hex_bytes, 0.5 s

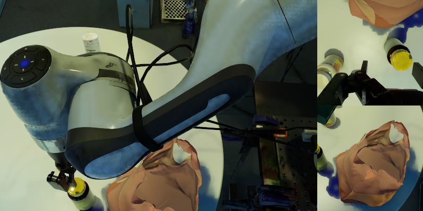R -170 665 273, -1 100 1, -27 0 -96, 71. Camera 815, 0 84 54, 100 0 0

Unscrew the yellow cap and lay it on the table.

8258A67D48268648412E1
